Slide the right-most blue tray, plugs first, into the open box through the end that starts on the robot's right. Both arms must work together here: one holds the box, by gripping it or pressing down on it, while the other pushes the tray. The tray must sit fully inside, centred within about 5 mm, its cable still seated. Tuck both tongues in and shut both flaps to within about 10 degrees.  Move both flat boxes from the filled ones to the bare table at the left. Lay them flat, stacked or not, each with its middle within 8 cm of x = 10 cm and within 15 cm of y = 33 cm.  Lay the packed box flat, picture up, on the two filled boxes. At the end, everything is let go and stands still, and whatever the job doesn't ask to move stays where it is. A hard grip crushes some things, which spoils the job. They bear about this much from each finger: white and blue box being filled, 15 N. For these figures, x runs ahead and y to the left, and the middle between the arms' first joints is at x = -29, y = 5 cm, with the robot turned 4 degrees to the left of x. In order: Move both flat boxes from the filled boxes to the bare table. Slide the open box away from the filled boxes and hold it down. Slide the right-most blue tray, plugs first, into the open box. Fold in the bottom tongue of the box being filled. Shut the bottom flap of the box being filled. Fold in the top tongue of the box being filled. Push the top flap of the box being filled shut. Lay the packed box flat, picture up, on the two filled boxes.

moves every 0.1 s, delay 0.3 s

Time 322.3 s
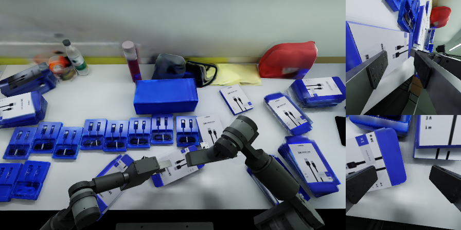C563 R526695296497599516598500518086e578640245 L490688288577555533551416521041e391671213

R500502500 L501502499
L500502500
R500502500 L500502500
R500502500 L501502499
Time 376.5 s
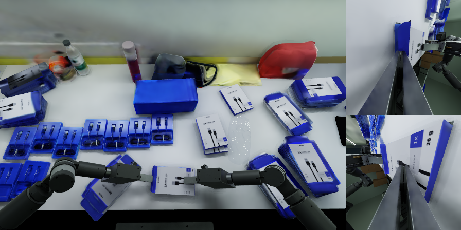C563 R507696275416554505554584496000e609659215 L474697277581559496559419497000e368658229

L497500500500500499500
L493499500500500498500
L496493500500499496500
L502486500500499494500
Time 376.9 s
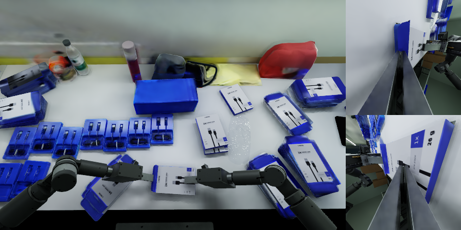C563 R507696276416554506554584496000e609659215 L475697278580560496560420496000e369657231

L513482499499500496500
L521479499
L514487499
L504496500
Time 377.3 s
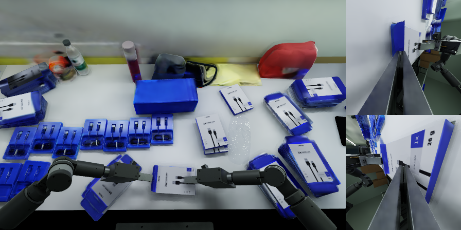C563 R507696276416554506554584496000e609659215 L476693277583556496556417498000e368658229

hold
hold
hold
L497510500501500504500e501499502
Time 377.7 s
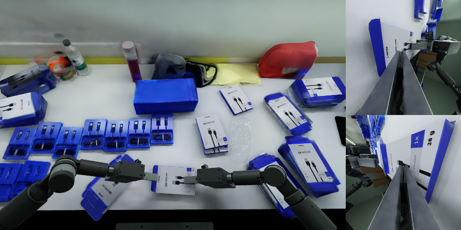C563 R507696276416554506554584496000e609659215 L480689277584555496554416498000e371657231

L491528500501501511500e502496506
L490530501501501513500e503495507
L494515501501500507500e502497504
L499503501
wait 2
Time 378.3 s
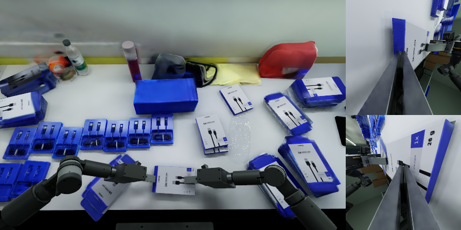C563 R507696276416554506554584496000e609659215 L477698277576565496565424497000e371656233

hold
L500500500
L500502500
L499503500500500501500
L499502500
L500502500
L500502500500500501500
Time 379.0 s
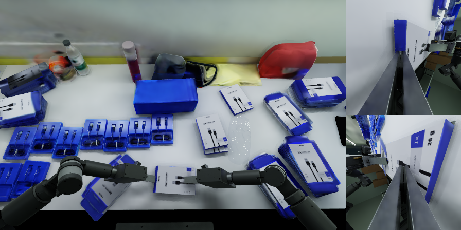C563 R507696276416554506554584496000e609659215 L477699277575566496566425496000e371656233

L500503500
L500503500500500502500
L500502500
L500501500
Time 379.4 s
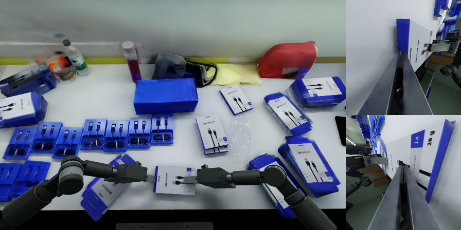C563 R507696276416554506554584496000e609659215 L476700277574567496567426496000e371656233

L501501500
L502502500e506504497
L502501500e506504497
L502500500
